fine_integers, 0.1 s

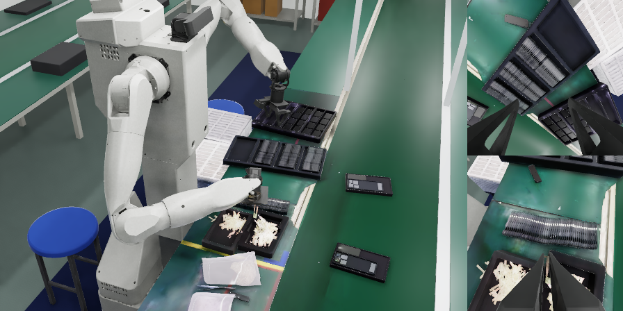R 375 -33 81, -14 59 -80, 97 25 1, 9. L 316 406 191, -6 -7 -100, -77 64 0, 84. Camera 815 -1444 1299, -29 77 -56, 94 35 0
37474,-3313,8103,-15790,-20462,-5426,864,31550,40649,19076,12942,-27747,600,8405

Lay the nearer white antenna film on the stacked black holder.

36348,81,8798,-15461,-21196,-5195,537,31562,40645,19077,12941,-27752,602,8380
